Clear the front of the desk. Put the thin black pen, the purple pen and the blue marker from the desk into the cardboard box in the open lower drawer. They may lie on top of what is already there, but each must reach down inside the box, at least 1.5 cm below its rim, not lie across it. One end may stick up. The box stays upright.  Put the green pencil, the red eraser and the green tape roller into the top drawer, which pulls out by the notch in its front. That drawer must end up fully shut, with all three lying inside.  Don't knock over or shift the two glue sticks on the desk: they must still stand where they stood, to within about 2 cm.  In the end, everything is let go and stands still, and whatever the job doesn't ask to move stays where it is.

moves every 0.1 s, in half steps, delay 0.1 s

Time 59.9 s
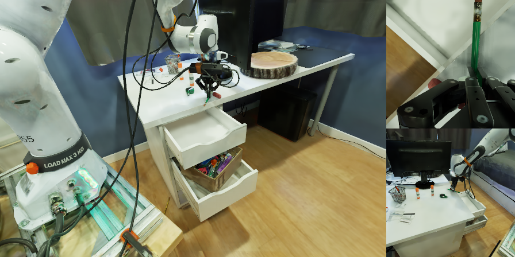C535 R506604468498600500405498531007e456469386

R478406362498504498493
R468442333
R461472320500504496493
R465530348503504494493
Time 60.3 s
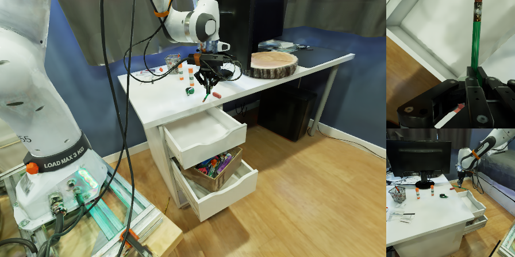C535 R504593450497600499406498533007e451457376

R468578379503504494493
R478622430504504494493
R493650469503502494493
R504668498503502494493
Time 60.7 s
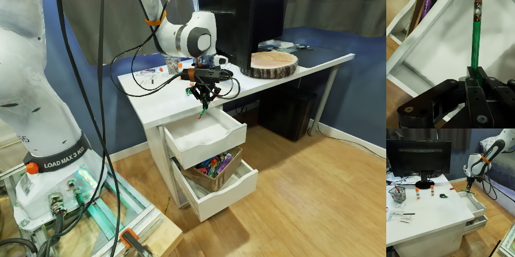C535 R499603431497600499406498535007e450454371

R511680515503502494493
R516674523503502494493
R522662526503502494493
R526626526503500492493
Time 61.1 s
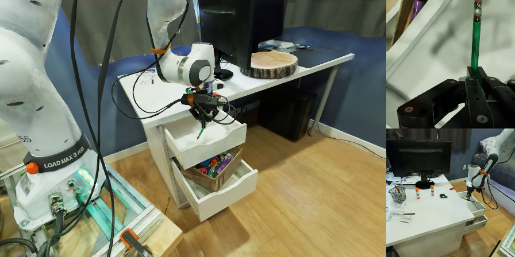C535 R496626429496600499407497536007e459466379

R528594524503500492493
R528560522503500492493
R526536522503500492493
R524522520503500492493
